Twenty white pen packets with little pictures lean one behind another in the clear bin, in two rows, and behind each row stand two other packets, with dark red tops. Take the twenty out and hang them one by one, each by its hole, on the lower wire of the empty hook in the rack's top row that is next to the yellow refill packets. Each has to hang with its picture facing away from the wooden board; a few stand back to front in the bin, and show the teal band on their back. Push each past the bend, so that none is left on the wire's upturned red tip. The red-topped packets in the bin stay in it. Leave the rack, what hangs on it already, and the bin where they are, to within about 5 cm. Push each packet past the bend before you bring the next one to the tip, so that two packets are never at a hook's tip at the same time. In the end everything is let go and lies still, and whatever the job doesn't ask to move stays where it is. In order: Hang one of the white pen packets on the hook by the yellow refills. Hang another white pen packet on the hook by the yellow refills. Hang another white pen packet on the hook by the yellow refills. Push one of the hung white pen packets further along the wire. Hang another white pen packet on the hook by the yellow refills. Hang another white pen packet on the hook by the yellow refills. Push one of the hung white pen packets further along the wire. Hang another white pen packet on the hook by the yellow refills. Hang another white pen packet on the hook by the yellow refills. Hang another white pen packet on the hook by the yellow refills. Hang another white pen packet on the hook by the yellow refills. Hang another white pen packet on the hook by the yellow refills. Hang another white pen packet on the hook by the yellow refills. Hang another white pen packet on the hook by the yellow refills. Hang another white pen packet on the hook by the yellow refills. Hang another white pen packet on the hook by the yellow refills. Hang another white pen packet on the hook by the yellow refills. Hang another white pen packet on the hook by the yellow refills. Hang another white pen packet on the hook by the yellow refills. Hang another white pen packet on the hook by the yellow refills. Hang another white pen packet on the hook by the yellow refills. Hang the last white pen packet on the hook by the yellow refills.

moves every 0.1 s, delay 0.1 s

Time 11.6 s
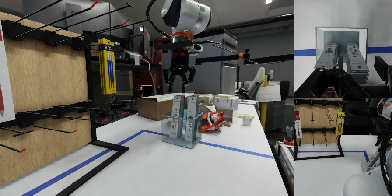C508 R530518406487598482419500558053e584393325

R497514505
R496515505499501500500
R497515506
R498514507
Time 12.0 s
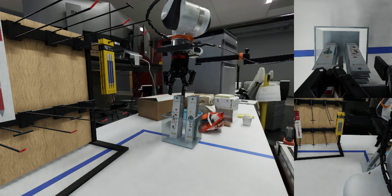C508 R530521407487598482419500559053e584394327

R500513508
R500511508
R499508507
R499506506
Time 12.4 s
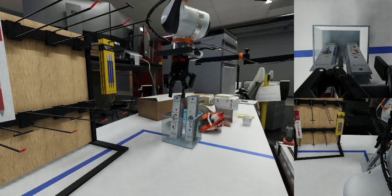C508 R530523407487597482419500559053e583394328

R498504506
R498504506
R498503505
R498503505
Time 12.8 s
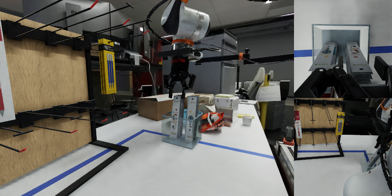C508 R530524408487597482419500559053e582395329

R498501504
R499500503
hold
hold
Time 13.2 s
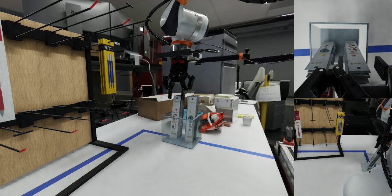C508 R530525409487597482419500559053e581395330

R500499498
R500499498
R500499498
R500499498
R500499498
R500499498
R500499498
R500499498
R500499498
R500499498
R500499498
R500499498
R500499498
R500499498
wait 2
R500499499500500500460
R500500500500500500460
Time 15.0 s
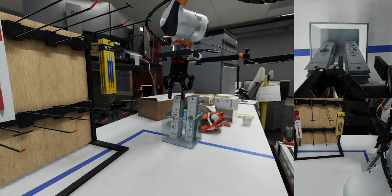C508 R530525409487597482419500559051e581395331

R500500500500500500460
R500500500500500500460
R500500500500500500467
R500500500500500500467
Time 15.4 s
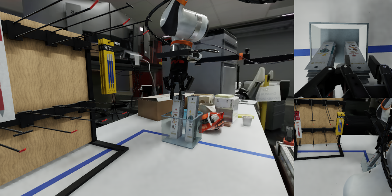C508 R530525409487597482419500559033e581395330

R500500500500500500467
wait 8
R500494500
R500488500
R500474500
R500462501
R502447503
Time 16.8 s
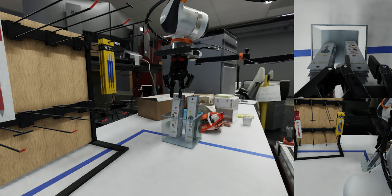C508 R529520408486597481419500558033e583394328

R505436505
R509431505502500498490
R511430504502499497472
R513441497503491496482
